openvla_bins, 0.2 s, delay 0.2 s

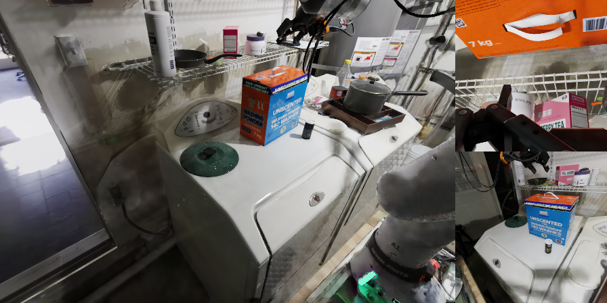R 227 -419 835, -27 24 93, -89 30 -34, 84. Camera 562, 1 -81 -58

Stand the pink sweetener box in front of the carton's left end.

115 120 129 133 132 134 251
